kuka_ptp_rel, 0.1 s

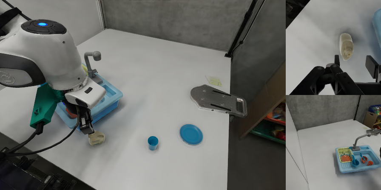R joints 55 35 -54 -147 70 150 -13, 398 -79 126, 0 2 -100, 73 69 1, 50. Camera 213 -364 567, 65 28 -71, 40 -92 1

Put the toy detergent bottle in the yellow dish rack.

PTP_REL {A1 -2.12, A2 2.02, A3 2.78, A4 1.27, A5 3.08, A6 0.35, A7 -2.02}
GRIP(49.8)
